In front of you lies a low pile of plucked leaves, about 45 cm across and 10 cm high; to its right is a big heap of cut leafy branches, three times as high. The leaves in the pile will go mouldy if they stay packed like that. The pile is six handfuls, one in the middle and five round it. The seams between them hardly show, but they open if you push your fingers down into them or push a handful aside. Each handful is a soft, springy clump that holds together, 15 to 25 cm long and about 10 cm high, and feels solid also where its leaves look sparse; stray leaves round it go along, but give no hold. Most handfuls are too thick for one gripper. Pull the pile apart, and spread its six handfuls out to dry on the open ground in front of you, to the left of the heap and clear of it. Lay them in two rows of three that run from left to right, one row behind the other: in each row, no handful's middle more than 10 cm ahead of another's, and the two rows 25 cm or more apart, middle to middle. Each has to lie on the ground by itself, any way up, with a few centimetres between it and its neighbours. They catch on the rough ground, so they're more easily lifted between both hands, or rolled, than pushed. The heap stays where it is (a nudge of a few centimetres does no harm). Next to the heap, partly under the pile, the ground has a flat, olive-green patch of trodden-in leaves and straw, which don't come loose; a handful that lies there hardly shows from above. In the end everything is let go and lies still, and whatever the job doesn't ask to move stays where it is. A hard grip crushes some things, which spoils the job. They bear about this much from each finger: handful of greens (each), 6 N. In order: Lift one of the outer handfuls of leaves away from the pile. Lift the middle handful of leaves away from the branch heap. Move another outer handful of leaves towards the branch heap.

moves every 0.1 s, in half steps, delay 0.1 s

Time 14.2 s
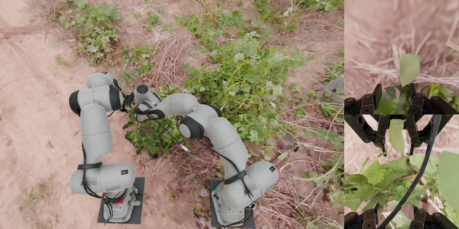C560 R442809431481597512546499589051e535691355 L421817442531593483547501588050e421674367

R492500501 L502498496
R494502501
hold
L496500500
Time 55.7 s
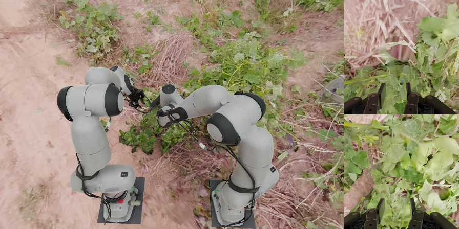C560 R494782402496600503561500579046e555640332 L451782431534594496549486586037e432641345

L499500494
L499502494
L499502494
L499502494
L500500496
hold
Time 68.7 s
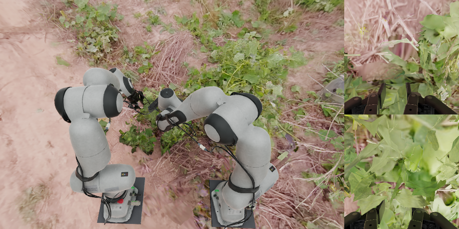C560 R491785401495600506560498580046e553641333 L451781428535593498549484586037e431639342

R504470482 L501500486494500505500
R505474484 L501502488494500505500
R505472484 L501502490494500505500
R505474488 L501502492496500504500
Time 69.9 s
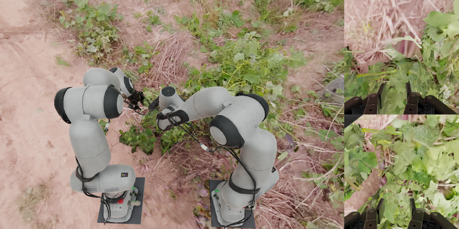C560 R491779398493600505561500579046e556638329 L451780426534594496549486586037e432638341

R498506504
R498506504
R496506504
R496506504
R496504504
R497502506
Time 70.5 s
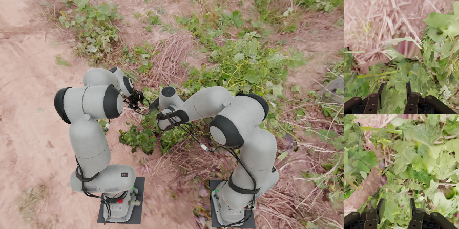C560 R492780398494600504561500579046e556638330 L451780426534594496549486586037e432638341

R495500507
R497500506
R496500504
hold
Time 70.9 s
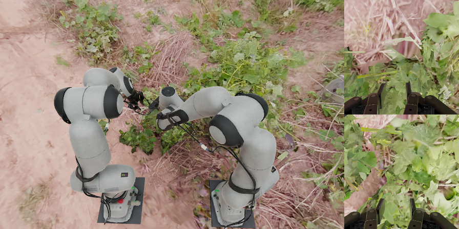C560 R491780399493600504561500579046e556638330 L451780426534594496549486586037e432638341

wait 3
R506512503500502500500 L501516508
R513526509500504498500 L501532516500498500500
R522550516500506496500 L503560528500496500500
R526570524500508496500 L506588540498494500500
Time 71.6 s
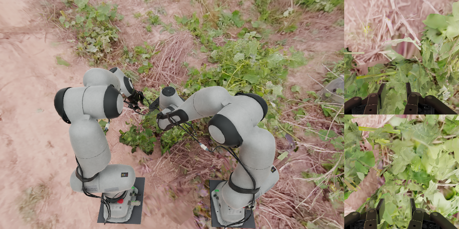C560 R492782399494600504562501579046e556639331 L451781427533594497549486586037e432639342

R518582522500506498500 L507608537
R510588517 L509618537
R501582510 L509610533
R496572504 L511596529
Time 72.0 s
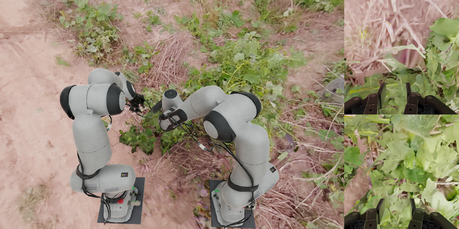C560 R496793401495600503564501577046e553644337 L450793428531595496548488587037e432645348

R498560502 L511580527501498494500
R498552502 L510568525501498494500
R500544500 L510554525501498494500
R502542500 L510544523501498494500
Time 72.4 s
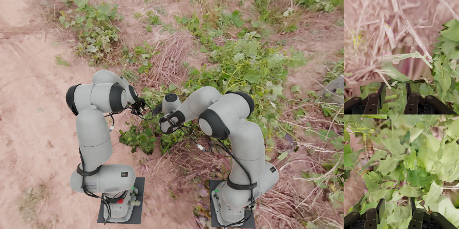C560 R496801401494600502565502576046e550649341 L450803428531595496548489587037e432651355

R504536498 L510532523501498494500
R504532498 L510524523501498494500
R504530498 L510520521501498494500
R504528498 L510516521501498494500
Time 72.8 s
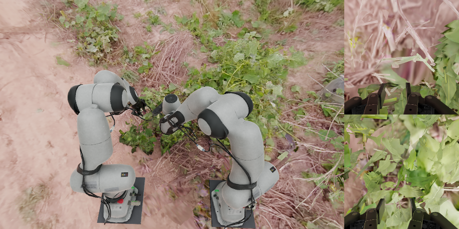C560 R496802402494600503565502576046e550650341 L451806429530595496548489587037e431653356

R504528498 L510518519501498494500
R504528498 L510518517501498494500
R504528498 L507518515
R504528498 L505514510
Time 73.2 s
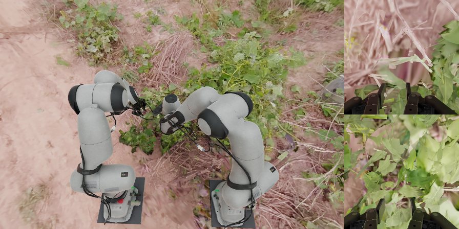C560 R496802402494600503565502576046e550650341 L451807430532595497547487587037e431654357

R504528498 L503508506
R504528498
R504528498 L502496500
R504528498 L500492498
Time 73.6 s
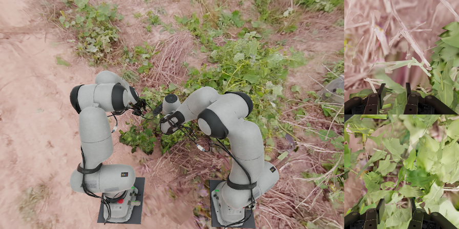C560 R496802402494600503565502576046e550650341 L452809432533594497547487587037e431657359

R504528498 L500492496
R504528498 L499494494
R504528498 L499494494
R504528498 L499494494
R504528498 L499494494
R504528496 L499494494
R504528496 L500494496
R504526496 L500494496
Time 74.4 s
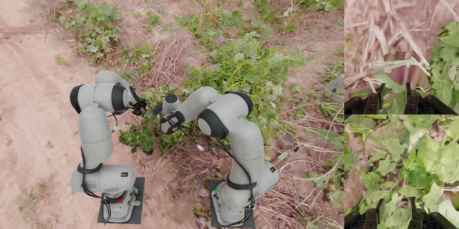C560 R496802402494600503565502576046e550650341 L452809432533594497547486587037e431656359

R504526496 L497496494
R504526496 L497498494
R504526496 L497500494
R504526496 L497502494
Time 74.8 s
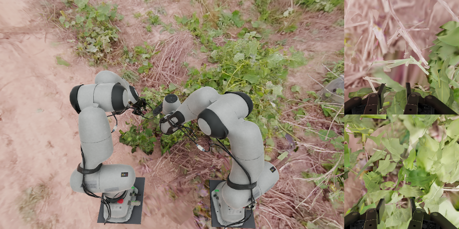C560 R496802402494600503565502576046e550650341 L452808432533594497547486587037e431656359

R504526496 L497502494
R504526496
R502526496
R502526496
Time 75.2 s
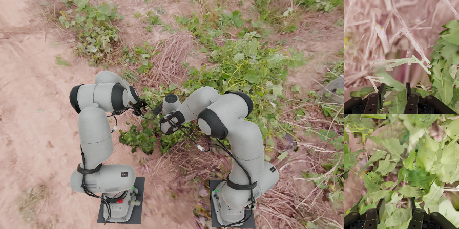C560 R496802402494600503565502576046e550650341 L452808431533594496547487587037e431656358

R502526496
R502526496
R502526496
R502526496
R502492500
R500458502
R507458505502498496487
R511460509502498496487
R513476513504496498477
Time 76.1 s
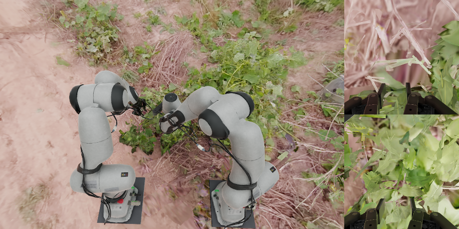C560 R496800402495600502565501576040e550649341 L452808431533594496547487587037e431656358

R514492517504494500488
R513496515504496500490
R513496515
R513496513
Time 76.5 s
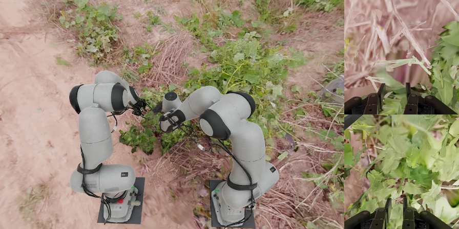C560 R497798402496600502563501577023e551648340 L452808431533594497547487587037e431656358

R511496513
R509496511
R509496511
R505496508
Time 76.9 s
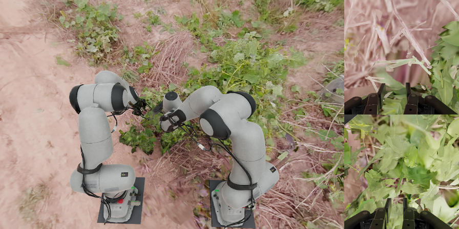C560 R498798403496600503563500578023e551648340 L452808431533594497547487587037e431656358

hold
R495498492
R493500489
R493500489
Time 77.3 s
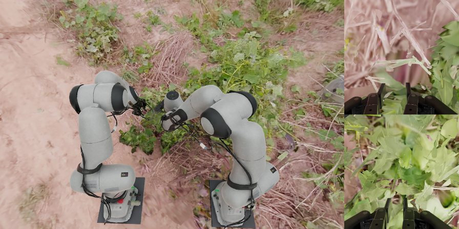C560 R499798405496600504563500578023e552648341 L452808431533594497547487587037e431656358

R495500490
R497500490
R499500492
R501500494
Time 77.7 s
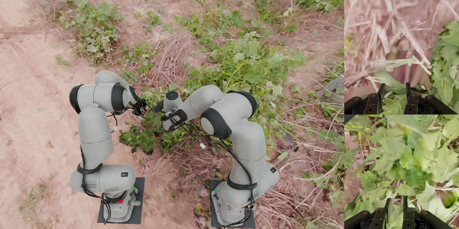C560 R498798405495600504563500578023e552648341 L452808431533594497547487587037e431656358

R501500494
R504500496
R504500496
R504500496
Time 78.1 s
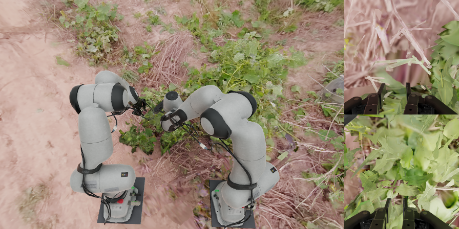C560 R498798404495600504563500578023e552648341 L452808431533594497547487587037e431656358

R502500496
R502498498
R500496502
R501494506
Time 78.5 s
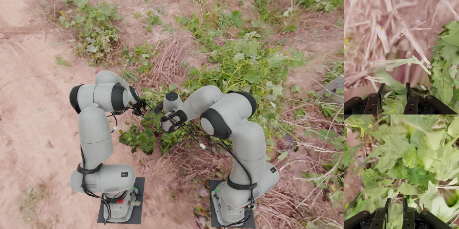C560 R498799403496600503563500578023e552648340 L452808431533594497547487587037e431656358

R501494506
R501494506
R501502506
R503508506 L502500500
R502516504
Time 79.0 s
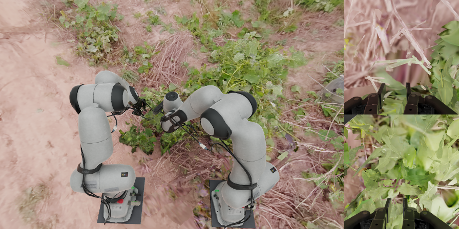C560 R498798403496600503563500578023e552648340 L452808431533594497547487587037e431656358

R502522504
R502528504 L504500500
R502532504
R500538504
R500540504 L504502500
R498540504
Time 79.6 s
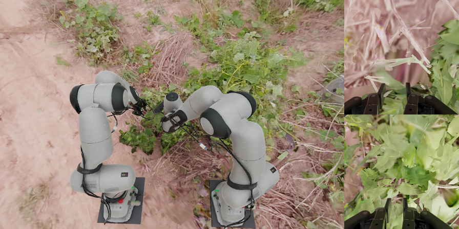C560 R498799403496600503563500578023e552648341 L452808431533594497547487587037e432656358

R499540506 L502502498
R497540508 L502502498
R499542506 L502502498
R499544506 L504500500
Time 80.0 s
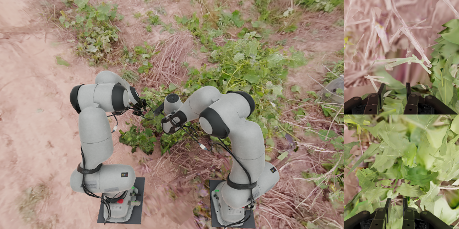C560 R499802403495600503563500577023e551650342 L452808431533594497547487587037e432656358

R499546506 L504500500
R499548506 L506500499
R499550506 L504500500
R501552506 L504500500
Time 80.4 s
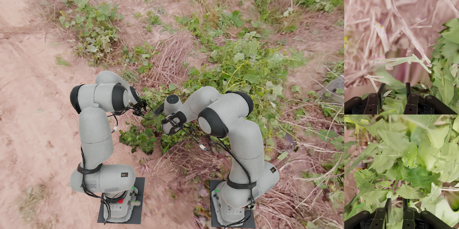C560 R498804403495600504563500577023e551651343 L453808431533594497547487587037e432656358

R500552504 L504500500
R501546506
R499538506
R499534506
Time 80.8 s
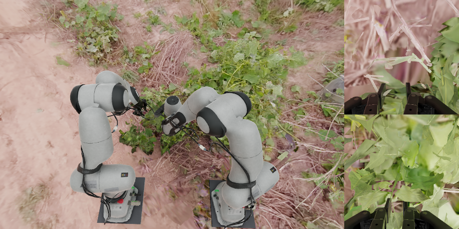C560 R499807403495600504563500577023e550653344 L453808431533594497547487587037e432656358

R499530506
R499528506
R498528504
R500526502
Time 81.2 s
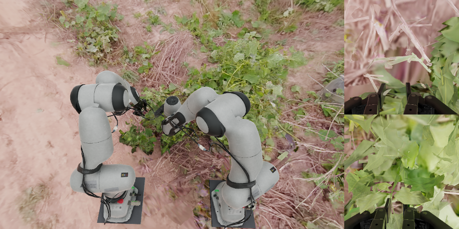C560 R498808403495600504563500578023e549654345 L453808431533594497547487587037e432656358

R502522500
R500500500
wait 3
R498500500500500502500 L504500498
R498502502502498502500 L508500495
R494502505502496504500 L513498493
R491502507505494506500 L517498490
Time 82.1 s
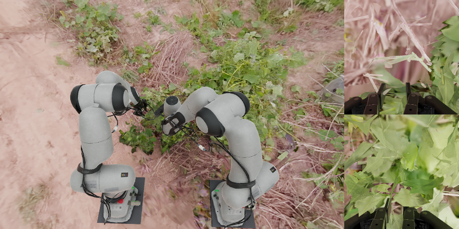C560 R498808404495600504563500578023e549654345 L454808430533594497547487587037e432656358

R489502507505494510500 L521494488
R487502509507492511500 L521492486
R485496509507492511500 L515484489
R483490508505494510500 L511478489
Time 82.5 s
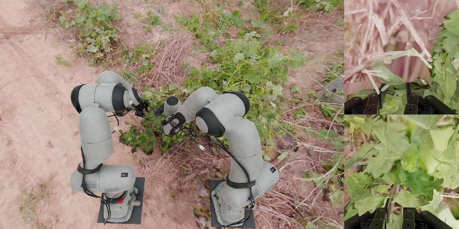C560 R498808404494600506562499579023e549654345 L456809429533594497547487587037e433656358

R482486506503496508500 L509476489
R482484506503496508500 L509472489
R484484505503496508500 L509474487
R484484505503496508500 L511476485
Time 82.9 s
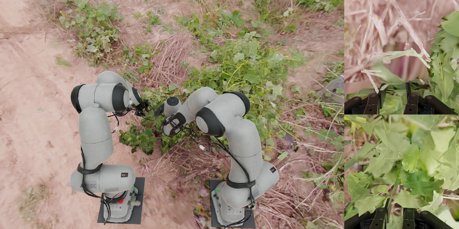C560 R497808405493600506561499579023e549654345 L456808430533594498546486588037e433655358

R486486505503496506500 L511480485
R486486505503496506500 L510482483
R486486505503496506500 L510484483
R486486505503496506500 L510488483
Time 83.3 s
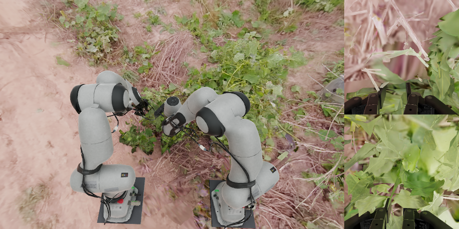C560 R497808405493600506561499579023e549654345 L456807430533595498546486588037e433654357

R486486505503496506500 L510492483
R486486505503498506500 L512496483
R486486505503498506500 L513496485
R486486505503498506500 L513498485
R486478505503498506500 L511490485496500498500
R484472505503498506500 L511484485498498498500
R482456504503498506500 L509470483498494498500
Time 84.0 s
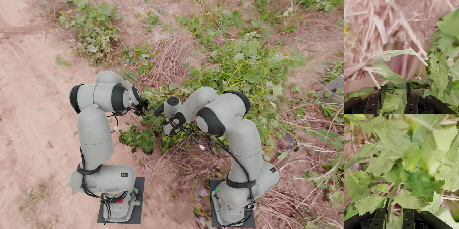C560 R497808405493600506561499580023e550654345 L455806430532595499545486588037e433653356

R482444504503498506500 L507460483498494498500
R480424502 L504442482496494498500
R480408500 L504430480496496498500
R480394498 L502416478
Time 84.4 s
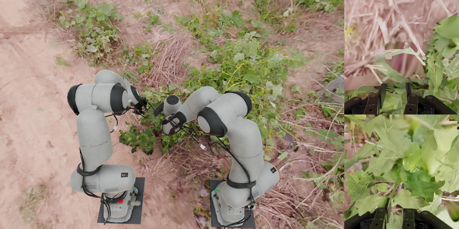C560 R495804405492599507560500580023e551651343 L454801430532595501542485590037e433650353

R479386494 L502410476496500496500
R477386492 L502408474
R477388490 L502410474494500499500
R479406490 L504426476494502499500
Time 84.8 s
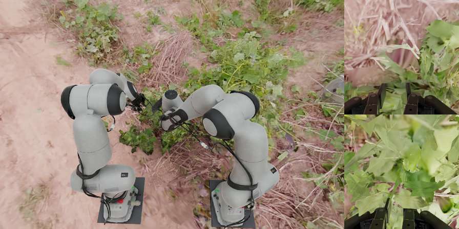C560 R494791405493599507559499581023e554645338 L452789430533594502539484591037e433643347

R479422490501502506500 L504442476494502501500
R481448490499502506500 L508466479494504501500
R483466491499504506500 L508484481494504503500
R483478493499504506500 L510496483492504503500
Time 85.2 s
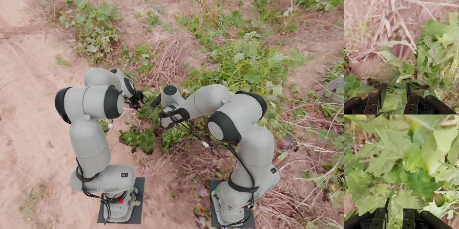C560 R493782405493599508559498581023e556640333 L452780429534594503538483591037e433638341

R483482493499504508500 L511500485492504503500
R484482495499504508500 L511500487494504501500
R484482495499504508500 L511498487494506501500
R484482497499504508500 L509498489494506501500
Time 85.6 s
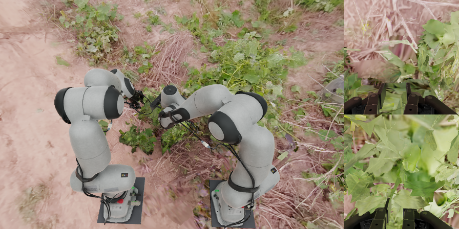C560 R493782404493600507559498581023e556640333 L452780429534594503538484591037e433638340

R484482497499502508500 L509498489494506501500
R484482497501502508500 L509498489494506501500
R468478499501502508500 L495496488494506501500
R454476498501502508500 L479494490494506501500
R424472501501502508500 L451488490494506501500
R400470503501504506500 L427484495496506500500
R382472505499504506500 L409480498496508500500
R374478507 L400478503498508500500
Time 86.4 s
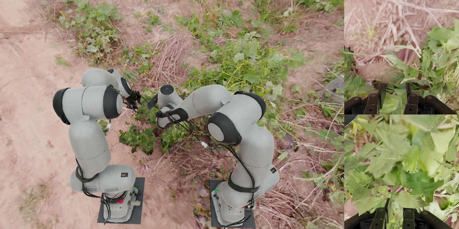C560 R486779404492599508559499581023e555640333 L445780427533594501537485592037e431638340

R375488515 L397478511498508500500
R376496523 L398482521498508500500
R377502535 L399486533498508500500
R375508544 L398494544498508500500
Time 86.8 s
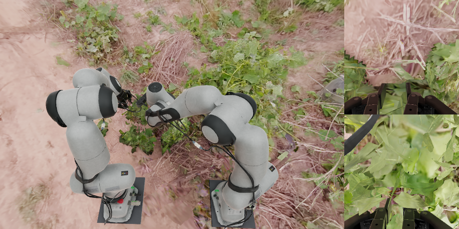C560 R471776404491599507559499581023e549644334 L430777428533594502537485592037e427637339

R374512554 L396502552498508498500
R373516560 L397512558496510498500
R373520564 L397520562496510498500
R373522566 L398526566494510499500
